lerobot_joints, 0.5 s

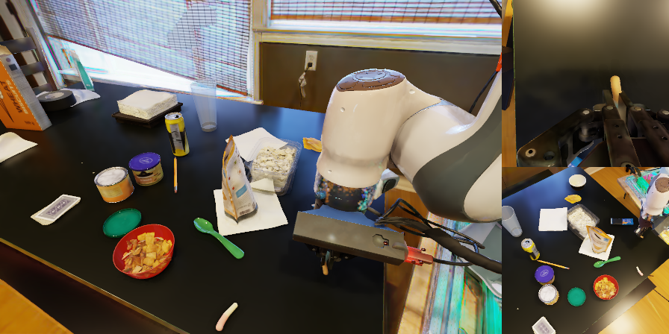R joints 4 4 29 -168 -1 172 107, 269 194 44, -1 3 -100, 95 30 0, 9. Camera 213 501 479, 48 -65 -59, -82 -58 -3
{"j1.pos": 4.5, "j2.pos": 4.4, "j3.pos": 28.9, "j4.pos": -167.8, "j5.pos": -1.2, "j6.pos": 172.4, "j7.pos": 107.3, "grip.pos": 10}

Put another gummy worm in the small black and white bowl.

{"j1.pos": 3.3, "j2.pos": -3.4, "j3.pos": 33.6, "j4.pos": -170.7, "j5.pos": 11.1, "j6.pos": 168.1, "j7.pos": 97.5, "grip.pos": 0}
